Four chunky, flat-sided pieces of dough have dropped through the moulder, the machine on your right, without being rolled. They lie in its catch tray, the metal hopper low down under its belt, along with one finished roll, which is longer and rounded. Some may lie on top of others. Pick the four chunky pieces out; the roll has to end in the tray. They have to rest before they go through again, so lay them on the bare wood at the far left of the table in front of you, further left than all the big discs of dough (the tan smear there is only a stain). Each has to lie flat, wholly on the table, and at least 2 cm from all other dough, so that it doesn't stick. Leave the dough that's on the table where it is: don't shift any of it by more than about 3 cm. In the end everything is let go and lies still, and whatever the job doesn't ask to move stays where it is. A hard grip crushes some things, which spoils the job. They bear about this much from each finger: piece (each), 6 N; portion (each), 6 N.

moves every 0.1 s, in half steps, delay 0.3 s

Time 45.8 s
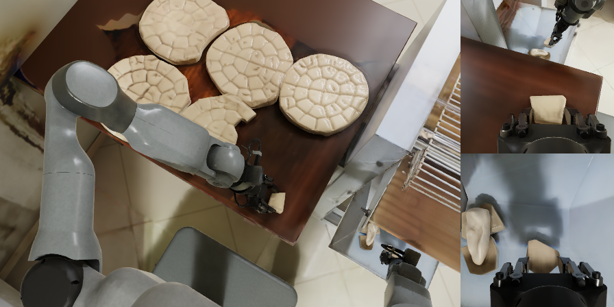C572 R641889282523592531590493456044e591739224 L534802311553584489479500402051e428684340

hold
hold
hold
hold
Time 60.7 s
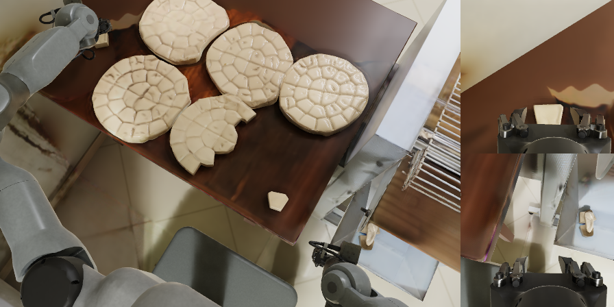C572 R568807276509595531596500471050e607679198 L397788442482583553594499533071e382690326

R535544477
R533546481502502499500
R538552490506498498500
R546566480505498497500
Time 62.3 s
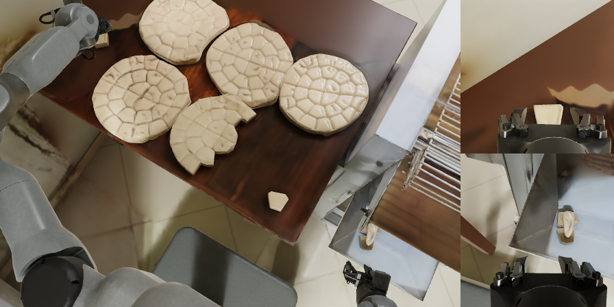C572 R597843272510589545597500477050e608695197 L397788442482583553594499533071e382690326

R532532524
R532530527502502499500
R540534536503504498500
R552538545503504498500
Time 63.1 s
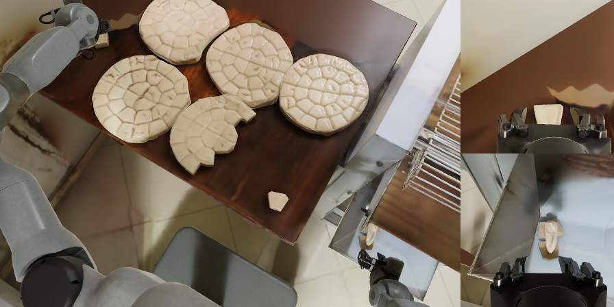C572 R613856283514588546596500472050e607705210 L397788442482583553594499533071e382690326

R520532528
R514522517
R507518515
R505520511
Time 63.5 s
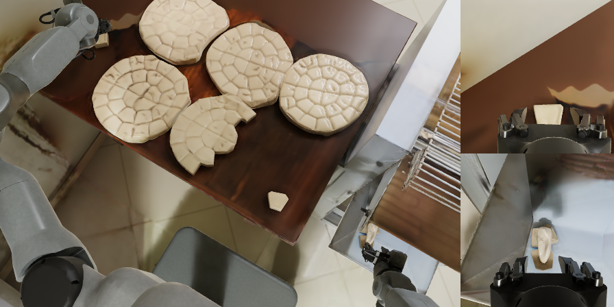C572 R618862288515587546595500470050e605711216 L397788442482583553594499533071e382690326

R502520511
R502516511
R501514509
R503512508
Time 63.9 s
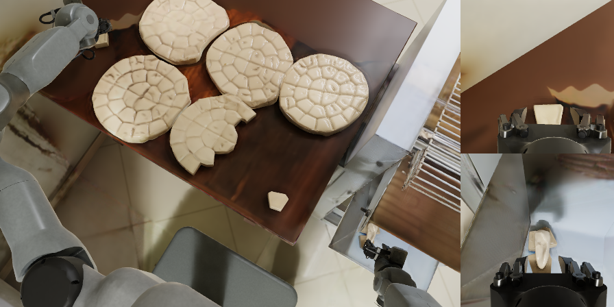C572 R620866291515587547595499470050e604715219 L397788442482583553594499533071e382690326

R502512506
R501512509
R500510507
R498506504e498510494
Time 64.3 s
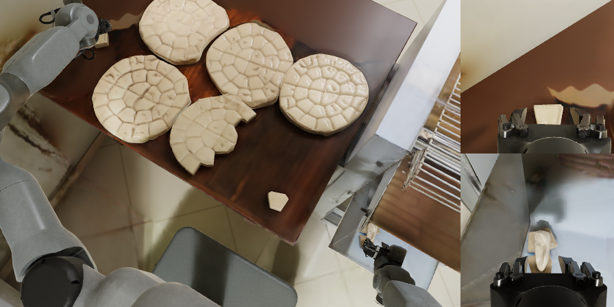C572 R621868292515587547595499470050e602717221 L397788442482583553594499533071e382690326

Re500506493
hold
R505500497
R505500497
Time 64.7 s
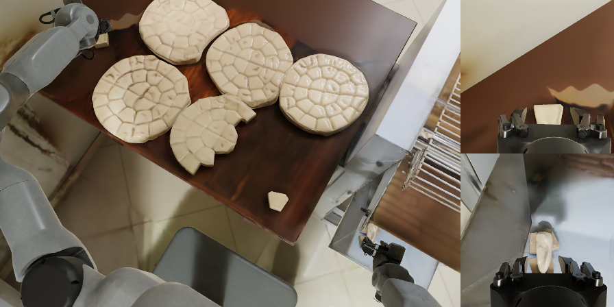C572 R620870293515587547596500471050e602719221 L397788442482583553594499533071e382690326

R505500497
hold
hold
hold
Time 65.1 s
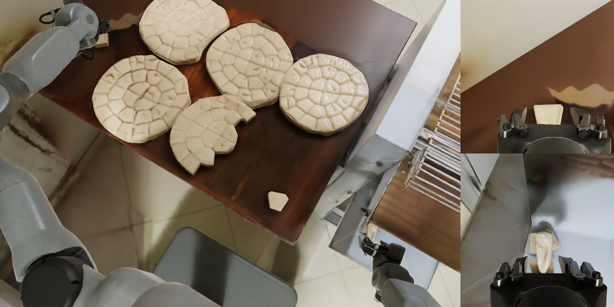C572 R620870293515587547595500470050e602719221 L397788442482583553594499533071e382690326

hold
R504518509
R509536521
R503544527
R498542527
R498536523
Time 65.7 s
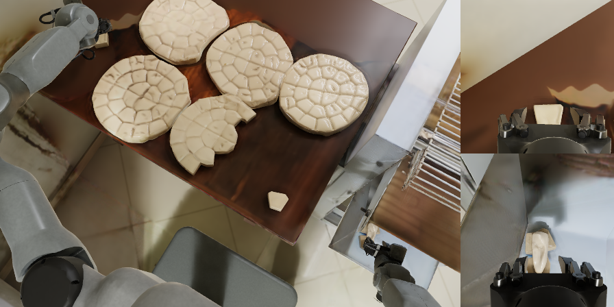C572 R623872294516587547595499470050e601721222 L397788442482583553594499533071e382690326

R496530519
R495528518
R496528519
R494518513500500500495
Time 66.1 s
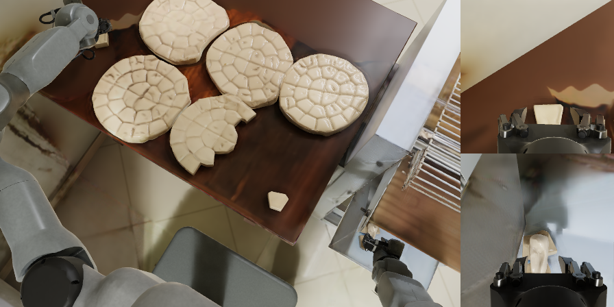C572 R624879298516587547595499470050e596729226 L397788442482583553594499533071e382690326

R491508508500500500495
R493502504500500500495
R493500504501500502495
R493500504501500502495
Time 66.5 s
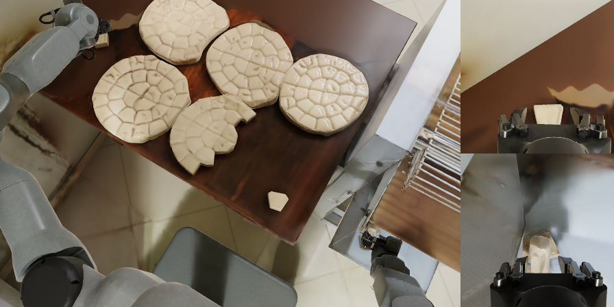C572 R625883300516587546595499470048e593733228 L397788442482583553594499533071e382690326

R495500503500500500495
R497500502500500500495
R497500502500498500495
R500500500500500500495
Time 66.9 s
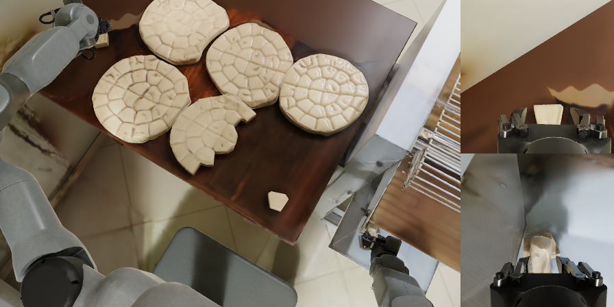C572 R624883300516587546595499469041e593734229 L397788442482583553594499533071e382690326

R500500500500500500495
R501500502500500500495
R503500501500500500495
R503498501500500500495
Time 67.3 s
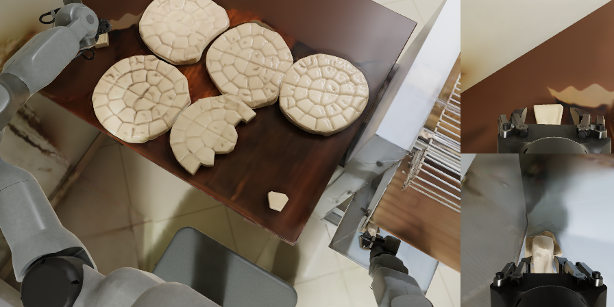C572 R623883300516587547595499470035e593734229 L397788442482583553594499533071e382690326

R502500499500500500495
R501500497500500500495
R499500498500500500495
R500500500500500500495
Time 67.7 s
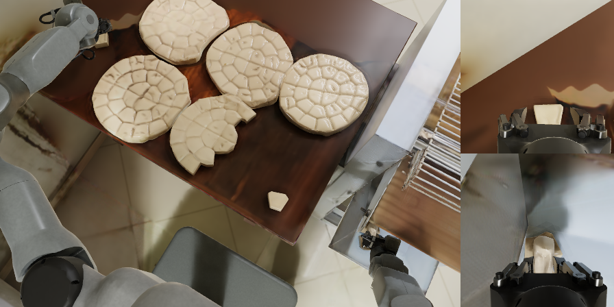C572 R624883300516587547595499470030e593734229 L397788442482583553594499533071e382690326

hold
hold
hold
hold
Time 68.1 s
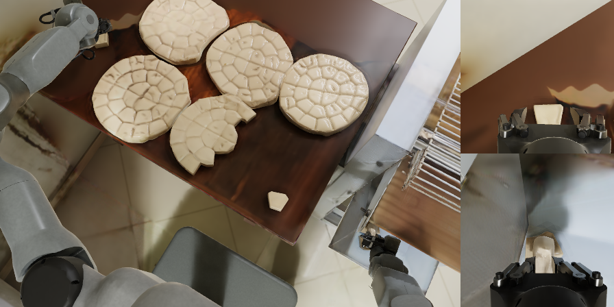C572 R623883300515587547595499470025e593733229 L397788442482583553594499533071e382690326

R502484499
R502468499
R515464493
R524470485498500501500
R540490470496500500500
R550504463494500502500
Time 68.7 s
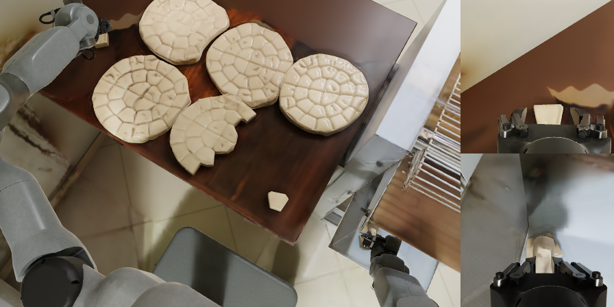C572 R623880300515587547595499470025e595731228 L397788442482583553594499533071e382690326

R556514457
R556518454494500502500
R542524461
R534524476
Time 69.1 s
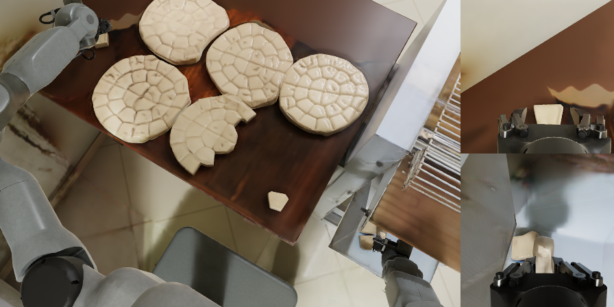C572 R631878295514588545595500470025e596729226 L397788442482583553594499533071e382690326

R508530490
R501530497
R494530502
R492530503
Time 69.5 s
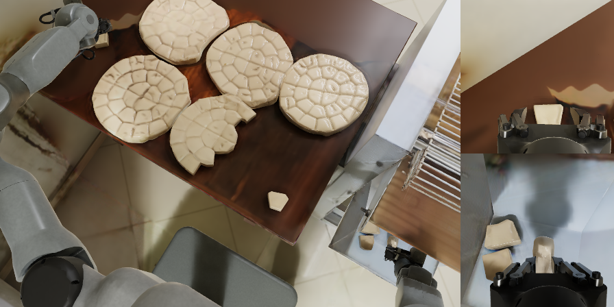C572 R639882288514589542595499470025e594734224 L397788442482583553594499533071e382690326

R492520503498500501526
R492510503498500501526
R496502505500500500519
R495502503501500502505
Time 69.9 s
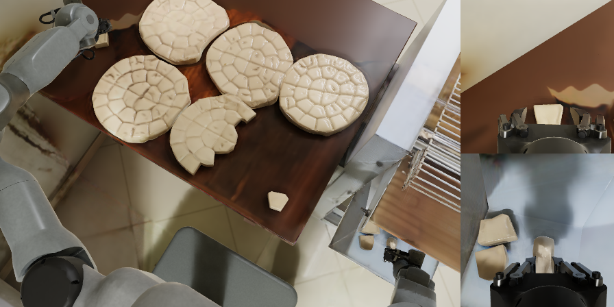C572 R640887288514590542595499470028e590740225 L397788442482583553594499533071e382690326

R495502503
R497502502
hold
R492478491
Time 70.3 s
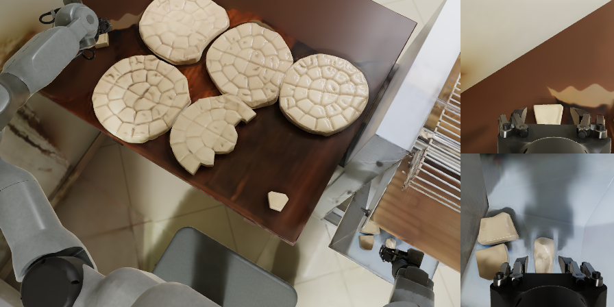C572 R639887288514590542595500470050e589741226 L397788442482583553594499533071e382690326

R487454480
R476448482500490500514
R469456489500480500514
R457476499500476500510e521466484
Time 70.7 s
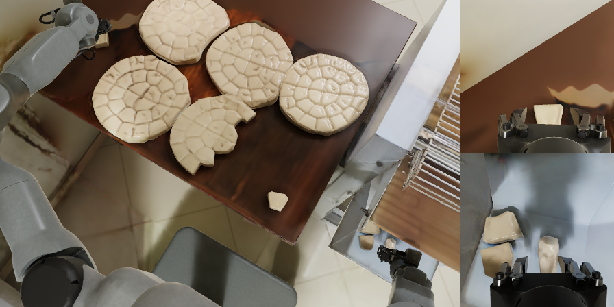C572 R637886287513590542595500470050e591738225 L397788442482583553594499533071e382690326

R463486505500480500500e511482488
R468492506502486499500
R475494506502488499500
R481496503500490500500
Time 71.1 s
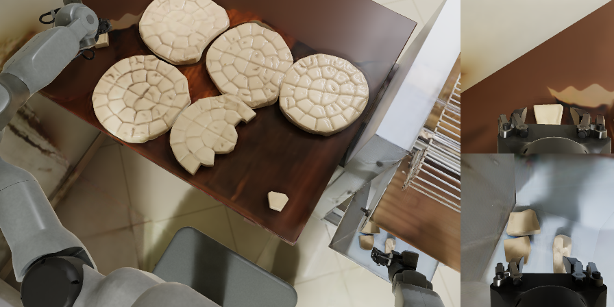C572 R629879286507590543599500484063e598728222 L397788442482583553594499533071e382690326

R487496501500492500500
R488496503500492500500
R487498501500492500500
R488498503500492500500
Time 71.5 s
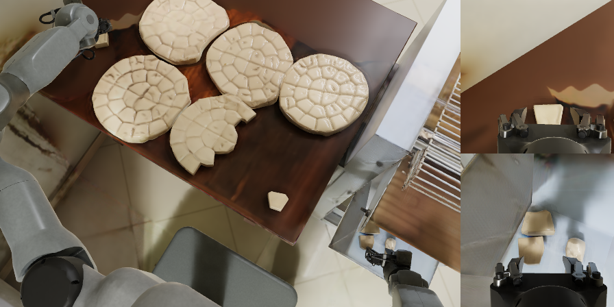C572 R624879287504590544600499491063e599726222 L397788442482583553594499533071e382690326

R486498504501494502500
R486498504501494502500
R491498501
R497498502
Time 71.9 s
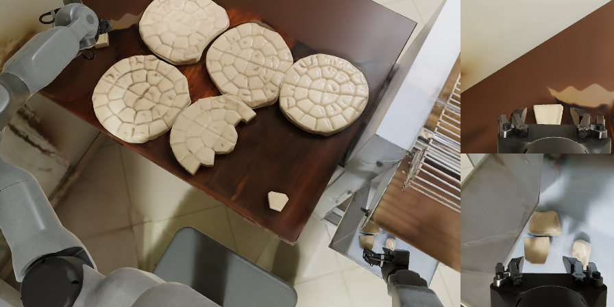C572 R622878287502590544600500496063e599726222 L397788442482583553594499533071e382690326

hold
hold
hold
L519500500501504502500e505500504
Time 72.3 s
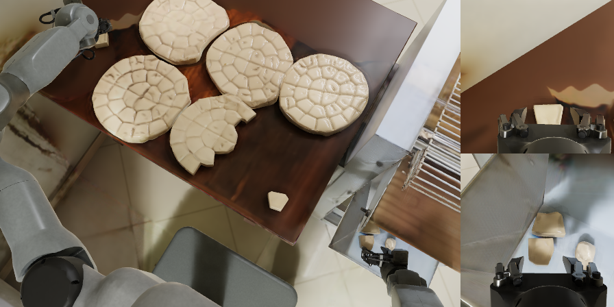C572 R621878288501590544600500498063e599725222 L397788442482583553594499533071e383690327

L571502500501520502500e513496509
L649504492502542503500e526492514
L723504473502562503500e536488519
L780506439502578503500e544486524
L811508393501590502500e551482524
L696508417500558500500e533488514
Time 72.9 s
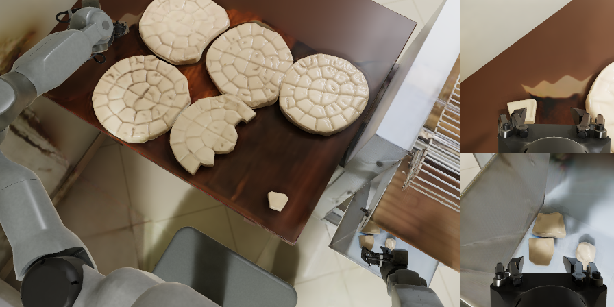C572 R621878288501590544600500498063e599725222 L410788442488582556598501520071e385689328

L695508382498562501500e535486513
L736506320502588503500e547480517
L696504346497568499500e540484515
L664504319496568500500e539484513
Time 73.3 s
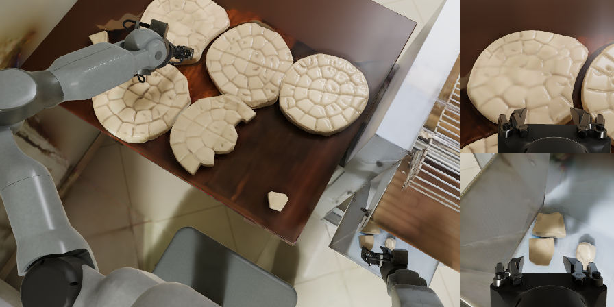C572 R621878288501590544600500498063e599725222 L466789426520581556593502464071e394686332

L667506260499588503500e546480513
L634504298497566502500e543484511
L588504296497562502500e536484508
L574502260498578504500e540480507
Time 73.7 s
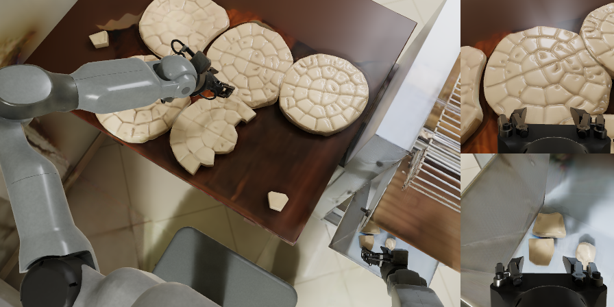C572 R621878288501590544600500498063e599725222 L505789392545581538561504421071e401683335

L569502204492588505500e553478509
L521500256494572506500e542480506
L496500320496552505500e530484502
L490500392497532502500e517490501
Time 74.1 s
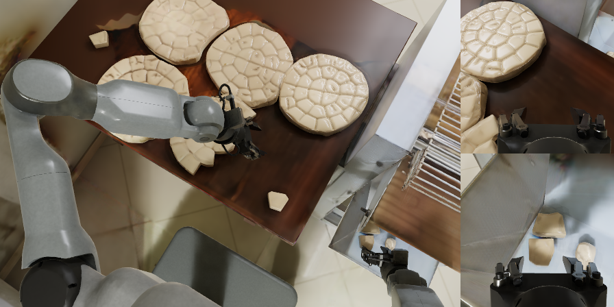C572 R621878288501590544600500498063e599725222 L526790345556582509511503401071e411679337

L494502457498512501500e507496500
L497502492
hold
hold
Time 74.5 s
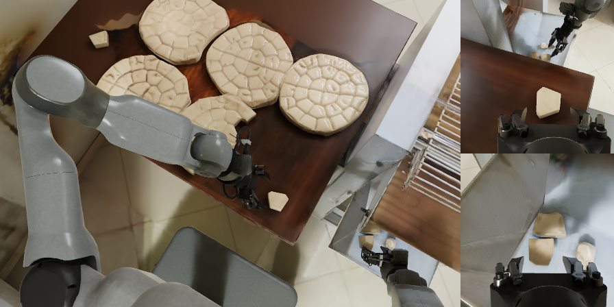C572 R621878288501590544600500498063e599725222 L527790313553584489479500402071e417676338

hold
R498516508 L509518499500506500495
R497532518499498498500 L518536498500510500495
R493538519 L520542501501510502495
R492536517 L520540501501506502495e544510505
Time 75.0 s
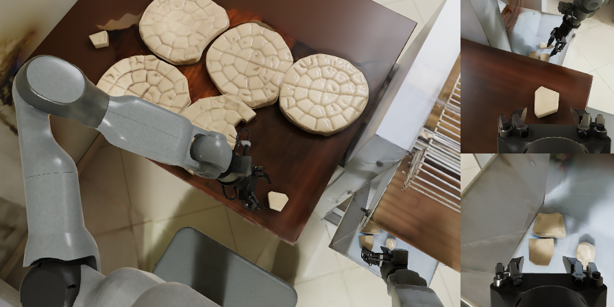C572 R621878288501590544600500498063e599726223 L527790313553584488478500402071e418677338

R496532512 L517532501500504500495
R497530509 L512530500
R495528510 L513526501
R495528508 L515526497
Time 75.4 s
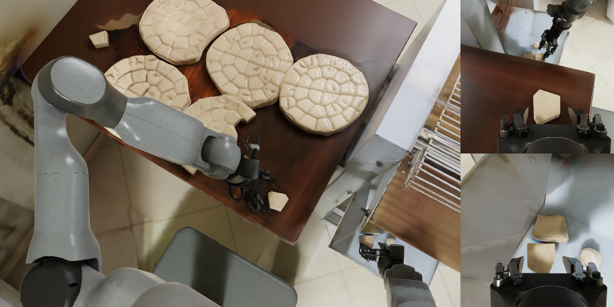C572 R621884292501590544600499499063e594733226 L531797312552584485472500404065e425679339

R496518505500500500495 L510516501502498499495
R496510500500502500495 L506504501502498499495
R499504498501502502495 L503498501500500500495
R499502498500502500495 L502498499499500498495
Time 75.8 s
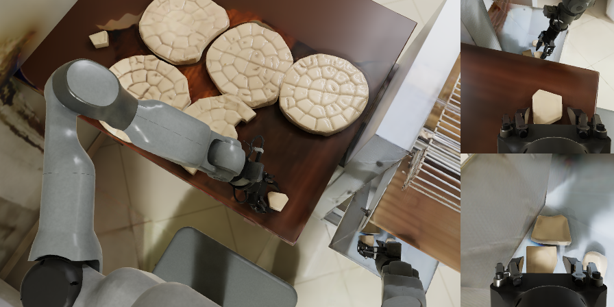C572 R621889294501590544600499500063e590739228 L533802312552584485472500404062e429682339

R498502497500500500495 L503500501500500500495
R496502498498500501495 L501500502500500500495
R502500499500500500495 L502500499500500500495
R502500499500500500495 L500500500500500500495
